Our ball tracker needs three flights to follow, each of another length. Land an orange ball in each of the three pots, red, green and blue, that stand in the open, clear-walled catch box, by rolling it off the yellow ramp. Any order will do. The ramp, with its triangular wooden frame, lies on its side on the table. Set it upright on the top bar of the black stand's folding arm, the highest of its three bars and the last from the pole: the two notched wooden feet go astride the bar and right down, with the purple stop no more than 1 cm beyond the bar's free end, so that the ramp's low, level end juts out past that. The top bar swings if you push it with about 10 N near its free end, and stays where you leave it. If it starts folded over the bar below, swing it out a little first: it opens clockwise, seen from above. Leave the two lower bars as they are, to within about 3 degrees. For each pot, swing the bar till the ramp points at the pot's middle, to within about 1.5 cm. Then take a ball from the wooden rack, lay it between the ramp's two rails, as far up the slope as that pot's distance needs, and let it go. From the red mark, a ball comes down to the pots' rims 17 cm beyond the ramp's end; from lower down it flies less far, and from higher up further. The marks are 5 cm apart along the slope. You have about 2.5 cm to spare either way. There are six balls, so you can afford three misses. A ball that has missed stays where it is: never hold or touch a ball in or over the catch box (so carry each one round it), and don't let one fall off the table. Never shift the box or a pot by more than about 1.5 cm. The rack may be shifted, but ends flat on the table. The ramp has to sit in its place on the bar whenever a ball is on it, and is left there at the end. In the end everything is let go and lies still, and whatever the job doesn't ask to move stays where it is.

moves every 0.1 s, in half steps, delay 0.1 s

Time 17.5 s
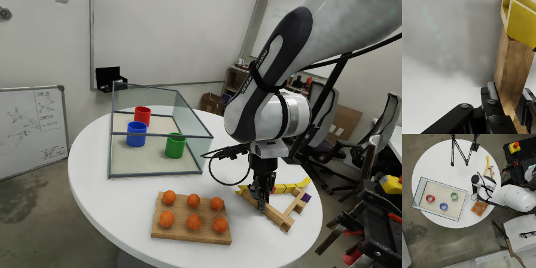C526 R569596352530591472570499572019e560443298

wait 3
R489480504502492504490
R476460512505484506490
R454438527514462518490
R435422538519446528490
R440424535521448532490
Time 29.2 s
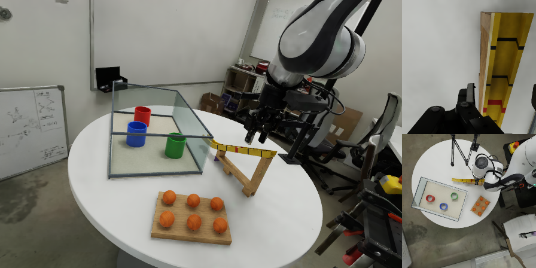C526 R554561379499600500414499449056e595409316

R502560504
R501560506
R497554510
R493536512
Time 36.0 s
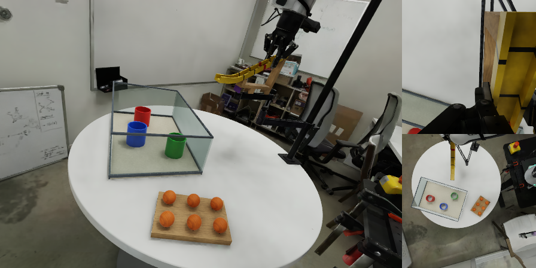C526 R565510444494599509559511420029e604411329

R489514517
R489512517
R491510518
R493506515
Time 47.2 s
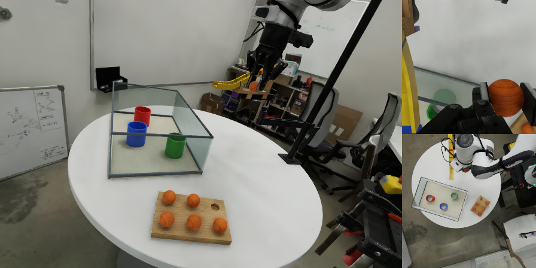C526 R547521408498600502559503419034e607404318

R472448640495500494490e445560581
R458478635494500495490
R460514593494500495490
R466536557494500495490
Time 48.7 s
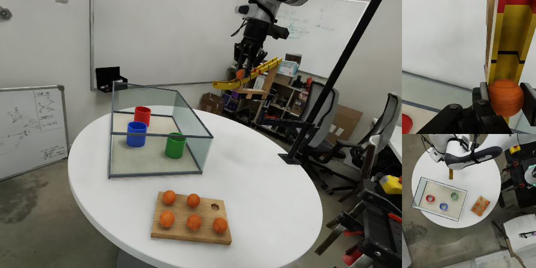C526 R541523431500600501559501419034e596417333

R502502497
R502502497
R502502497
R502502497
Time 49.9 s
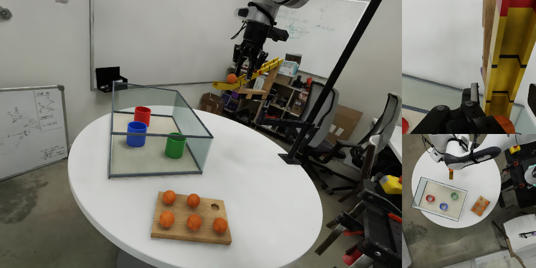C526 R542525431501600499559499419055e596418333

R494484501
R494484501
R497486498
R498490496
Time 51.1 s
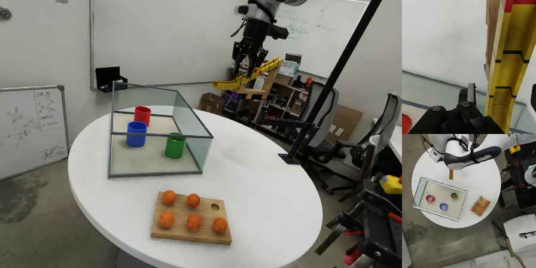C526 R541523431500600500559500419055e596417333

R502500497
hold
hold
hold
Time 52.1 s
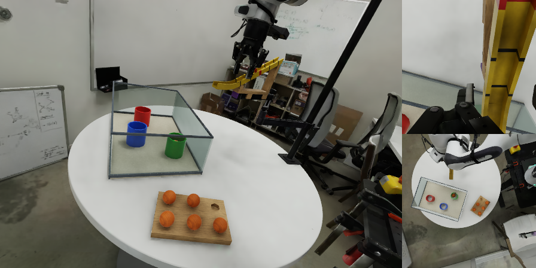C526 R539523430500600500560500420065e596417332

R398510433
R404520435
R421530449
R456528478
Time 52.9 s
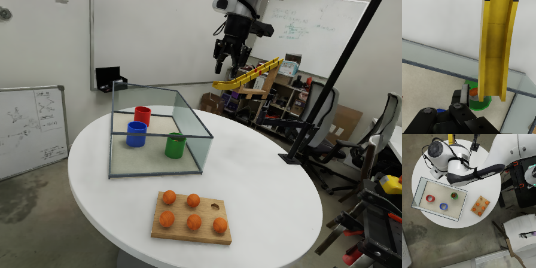C526 R524527416501600498559498420065e590418328

R495578519
R492560517
R489540517
R480520532502502504500
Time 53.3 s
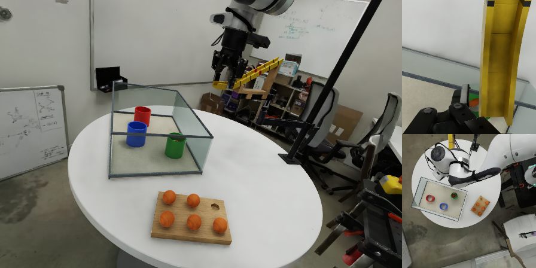C526 R524535417502600499559498419065e589421330

R472510546502506504500
R462506565502510504500
R457510578502514504500
R455514584500520503500
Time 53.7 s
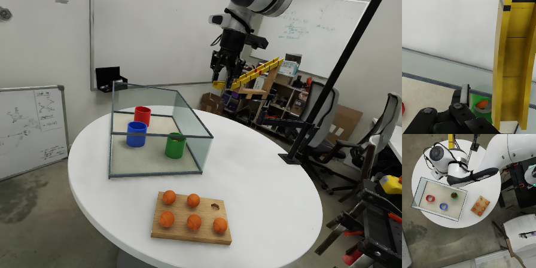C526 R522534421501600501556500417065e587424332

R455518587499524502500
R459518585498524499500
R460518588502522501500
R467518575503514500500
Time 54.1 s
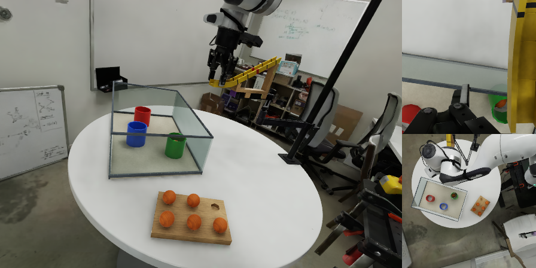C526 R519534428501600498547498412065e585430336

R475518562504508501500
R482518549504506501500
R487518540
R490518535
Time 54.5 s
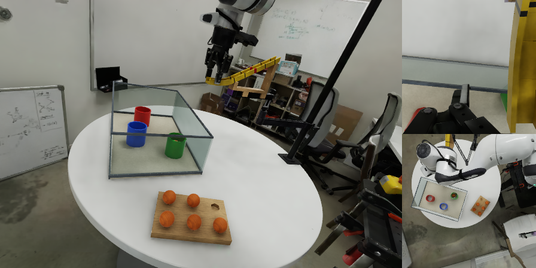C526 R516534432501600499544499410065e583435339

R491518534
R491514531
R489506524
R485494516
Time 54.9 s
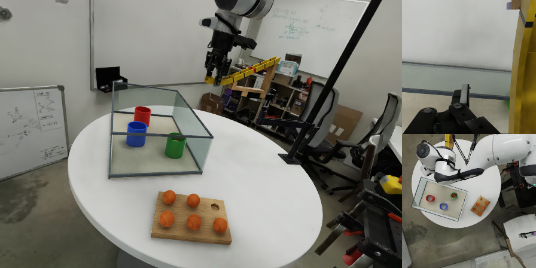C526 R517538435502600499542499409065e582438341

R485486509
R488484503
R489484501
R490484500
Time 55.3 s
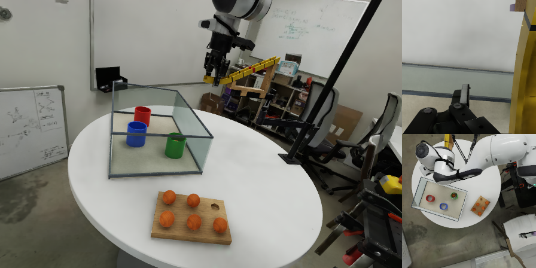C526 R516538436502600500543499409065e582439342

R491486498
R495492496
R499496494
R502498494
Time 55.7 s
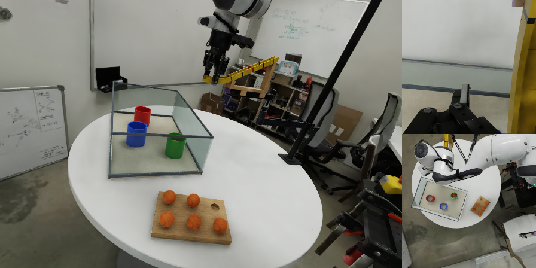C526 R515537437500600501543501410065e582440342

R503500492
R505500494
R505500494
R506500495
R506500495
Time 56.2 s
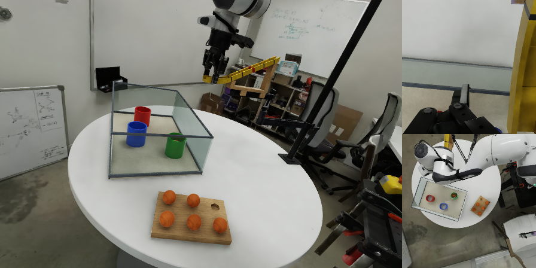C526 R515536436500600501543501410065e582439341

R506500495
R506500495
R506500495
R512502484
R516502472
R515498471
R511492476
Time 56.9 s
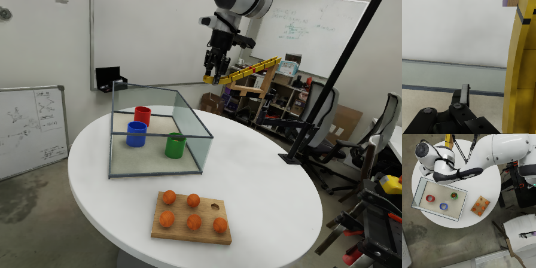C526 R517537434500600499542499409065e583437341

R504470485
R501450493
R498422476503498500488
R501402450502498497488
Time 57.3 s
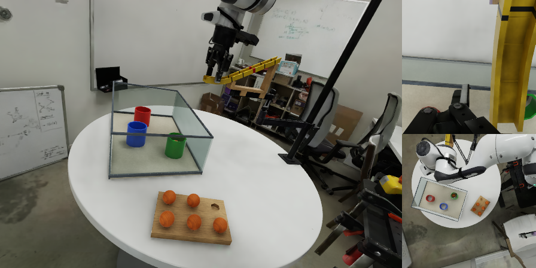C526 R516531433499600499542500409062e585431337

R501422397501498496491
R503448353
R507490321
R512522315
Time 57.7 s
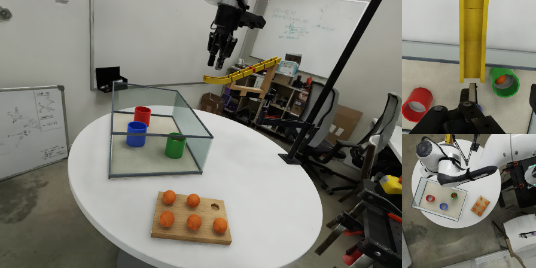C526 R513520416499600498543499410053e588421329

R519550319
R523564328
R524576339
R521584346
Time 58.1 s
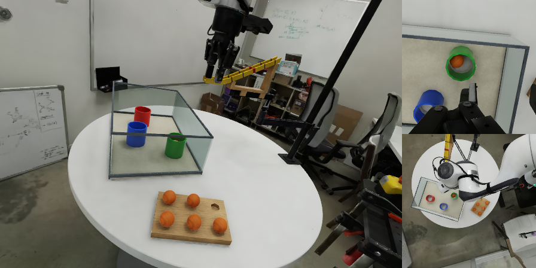C526 R513529388501600497543497410053e591412317

R518592357506500502500
R514600364506500502500e502490471
R512610377506500502500e486504482
R510618386
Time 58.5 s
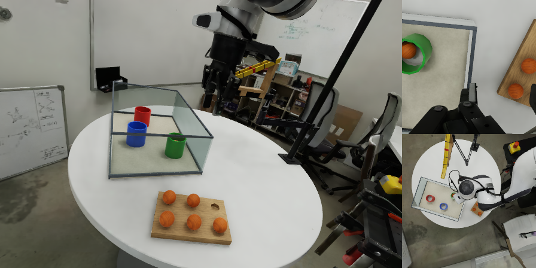C526 R515545364501600498543498410053e591410311

R508630402
R503644414
R499652436
R494656452
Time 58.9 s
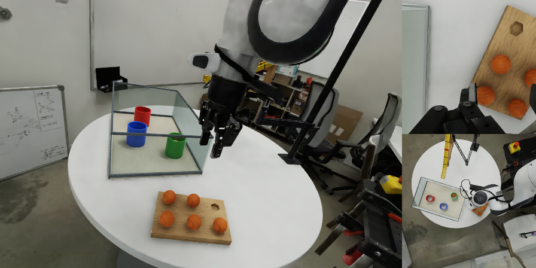C526 R518563347501600498544498410053e586413310

R489632479
R487608497
R480568512
R475536519
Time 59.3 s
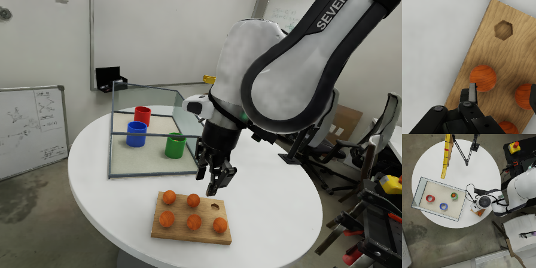C526 R520580341502600499544498410053e578421312

R471518521
R472510519
R476510517
R479512517
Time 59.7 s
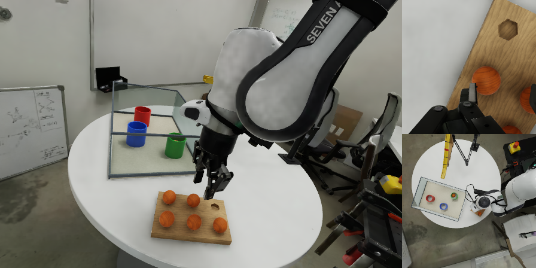C526 R518580342501600499544499410053e576423312

R485514513
R490514513
R495510509
R498504506
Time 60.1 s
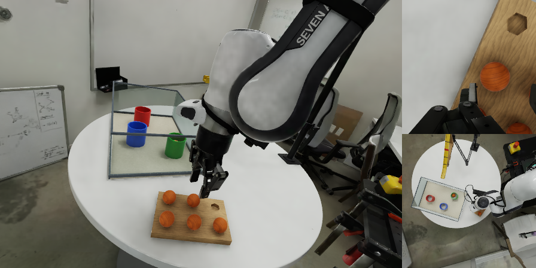C526 R516582343500600500543500410053e575425312

hold
R501496498
R501496498
R502496497
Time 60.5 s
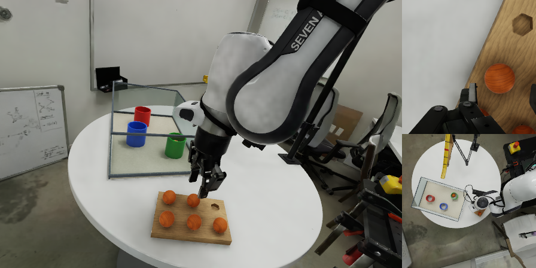C526 R516582344500600500543500410053e574426312

R503496500
R503496500
R503496500
R503496500
R504496498
R504496498
R504512498
R504528498
R504544498
R503560500
R500564497
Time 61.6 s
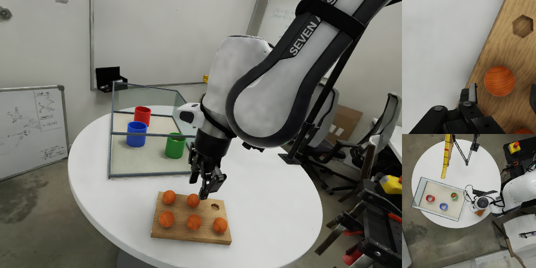C526 R517585344500600501543500410053e573427313

R494564498
R490548500
R486532502
R486520502
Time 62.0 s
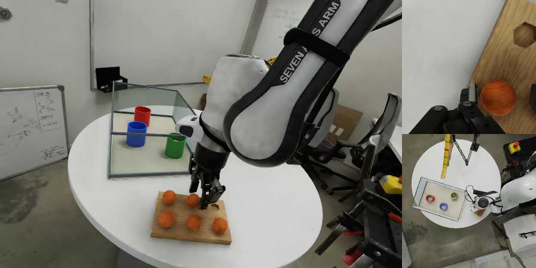C526 R518591343501600501543501410053e570431313

R486514502
R489512501
R490512500
R493512499497500500460
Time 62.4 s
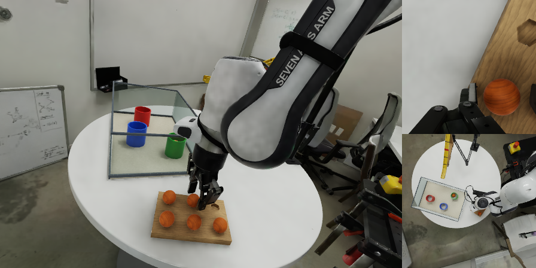C526 R517592343500600501543501410053e569432314

R496510502497500500460
R499508502500500500460
R499504502500500500461
R500502500500500500467
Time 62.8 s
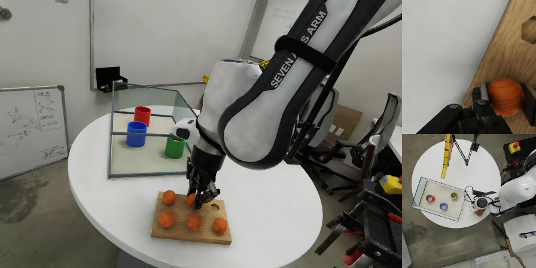C526 R516593344500600500543500410034e569433315

R500502500500500500467
R500476500500500500467
R502452501
R522404507
R546360516
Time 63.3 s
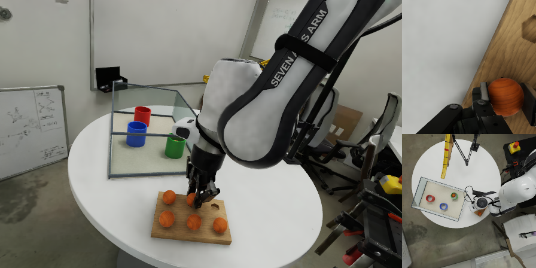C526 R515591344499600500543501410034e572430315

R584326529
R612308539
R628308551496500495490
R634316559496500495490
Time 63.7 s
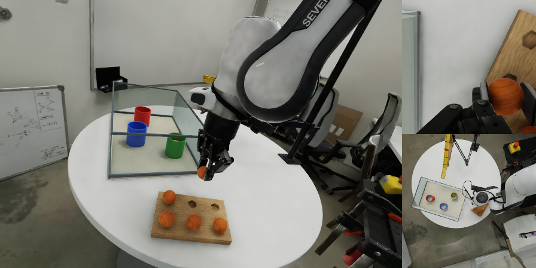C526 R522569354498600501543502410034e584417313

R632328567
R625338574
R616350582
R607358591
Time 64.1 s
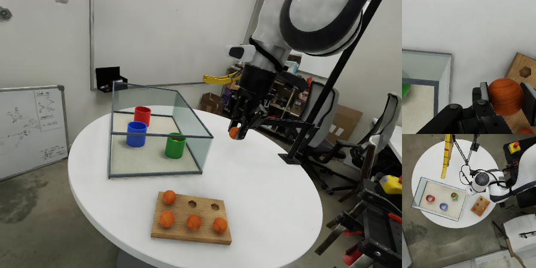C526 R537545370499600501542502409034e603404311

R598368599
R588374609
R575382622
R569388630499498494490
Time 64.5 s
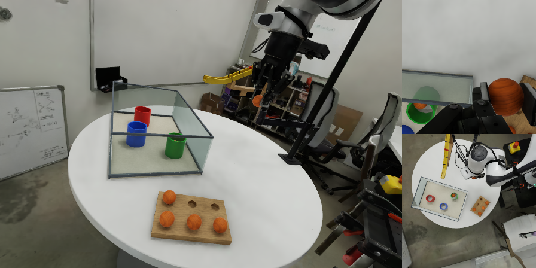C526 R549526388497600501542502409034e615399311

R562396639498498493490
R558402644498498493490
R549412652496498492490
R540424660495500494490
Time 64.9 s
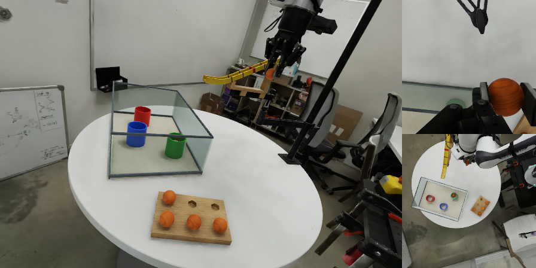C526 R559510411497600502543503410034e616400315

R531436669495500494490
R526444675495500494490
R519456674495500494490e438584622
R514466671495500494490e444600631
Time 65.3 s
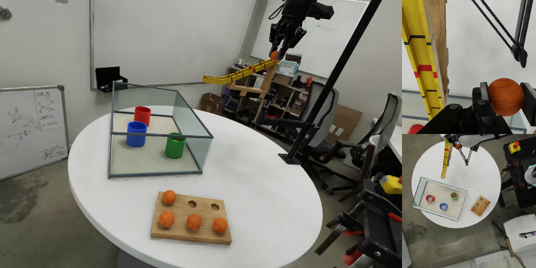C526 R564499436497600502543503410034e610407326

R507492632495502494490
R501512597495502494490
R494528554495502494490
R492532524495500494490
